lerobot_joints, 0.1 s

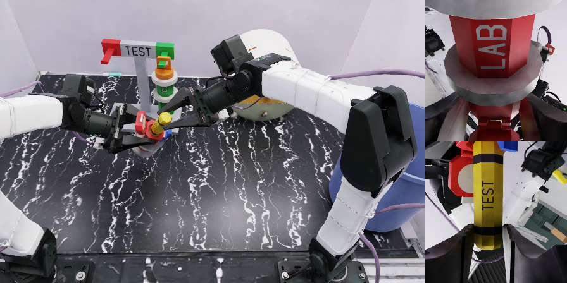R joints 35 95 81 -39 -49 97, 240 48 256, -10 84 -53, -73 -43 -53, 26. L joints -9 85 50 -24 59 -100, 276 98 178, 14 -89 -44, 91 -6 41, 46. Camera -254 -10 708, 69 -6 -72, -2 -100 6
{"right_j1.pos": 35.4, "right_j2.pos": 94.7, "right_j3.pos": 81.2, "right_j4.pos": -39.3, "right_j5.pos": -49.2, "right_j6.pos": 97.2, "right_grip.pos": 30, "left_j1.pos": -9.3, "left_j2.pos": 85.2, "left_j3.pos": 50.3, "left_j4.pos": -24.0, "left_j5.pos": 58.7, "left_j6.pos": -99.6, "left_grip.pos": 52}

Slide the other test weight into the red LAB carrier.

{"right_j1.pos": 35.4, "right_j2.pos": 96.3, "right_j3.pos": 82.1, "right_j4.pos": -39.3, "right_j5.pos": -48.8, "right_j6.pos": 97.1, "right_grip.pos": 0, "left_j1.pos": -9.4, "left_j2.pos": 85.2, "left_j3.pos": 50.3, "left_j4.pos": -23.9, "left_j5.pos": 59.0, "left_j6.pos": -99.8, "left_grip.pos": 0}
